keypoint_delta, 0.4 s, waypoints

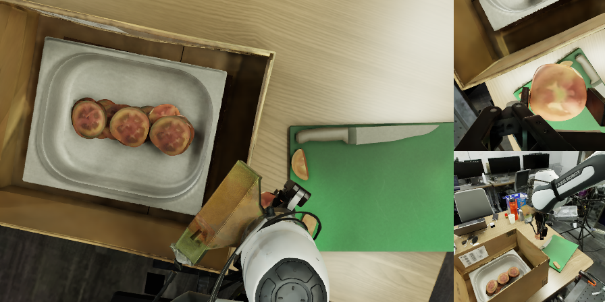R 3 939 -207, -7 100 2, 59 2 81, 61. Camera 1256, -6 99 -12, 100 6 0

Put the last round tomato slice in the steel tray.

R387529559492497494497502500
